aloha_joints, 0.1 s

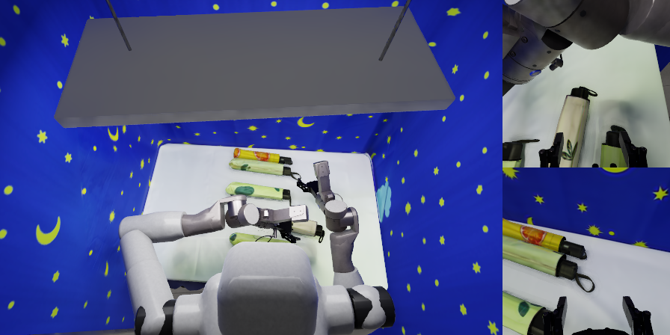R joints -7 13 1 -124 7 62 7, 469 -229 123, 80 13 -59, 15 -99 -1, 70. L joints -64 27 80 -119 -55 54 -12, 265 -145 168, 0 -71 -71, -100 7 -7, 70. Camera -12 22 1142, 47 -2 -88, -6 -100 -1
[-1.113, 0.464, 1.390, -2.080, -0.962, 0.944, -0.203, 1.00, -0.117, 0.225, 0.019, -2.173, 0.121, 1.079, 0.121, 1.00]

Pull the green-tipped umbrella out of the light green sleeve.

[-1.279, 0.470, 1.560, -2.063, -0.982, 0.947, -0.287, 1.00, -0.117, 0.225, 0.019, -2.173, 0.121, 1.079, 0.121, 1.00]
